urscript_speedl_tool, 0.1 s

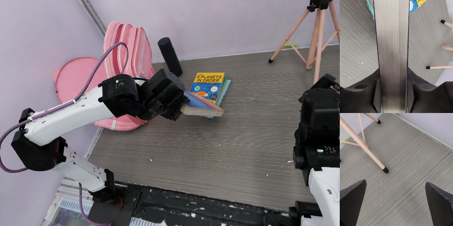R 274 511 345, 73 23 65, 57 33 -76, 86. L -122 470 420, 12 68 72, 63 -61 48, 25. Camera 702, -26 74 62, 94 33 0

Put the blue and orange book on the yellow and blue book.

speedl(in_tool([0.000, 0.000, 0.000, 0.00, 0.00, 0.00]), a=5) # right
rq_move(0) # right
speedl(in_tool([-0.022, 0.061, 0.107, -0.06, 0.20, -0.21]), a=5) # left
rq_move(254) # left
